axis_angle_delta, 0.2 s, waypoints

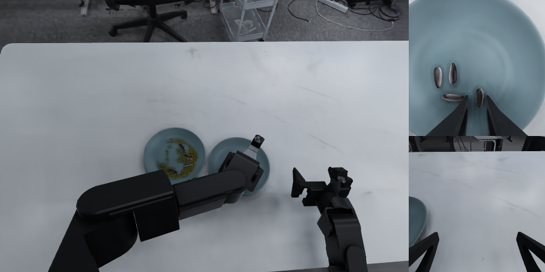R 425 -303 72, 92 -3 -38, -3 -100 0, 99. L 443 -106 24, 21 -15 -97, -58 -82 0, 22. Camera 203 55 755, 45 -8 -89, -7 -100 6

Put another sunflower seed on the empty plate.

right position: 0.0 0.0 0.0
left position: 0.6 0.8 1.7; rotation: 0.01 0.01 1.00 6.3; gripper: 1.4
